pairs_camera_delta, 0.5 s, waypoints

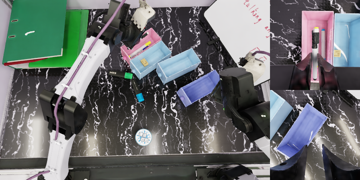R 300 -3 621, 31 -42 85, 90 42 -12, 27. L 11 -207 733, 58 -24 78, 61 77 -21, 8. Camera 762, -1 -27 -96

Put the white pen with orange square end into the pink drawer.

R: position x=+0 y=+0 z=+0 rotation rx=+0.0 ry=+0.1 rz=+0.0 grip=-1 | L: position x=+4 y=+0 z=-5 rotation rx=+0.2 ry=+1.8 rz=+1.1 grip=-8
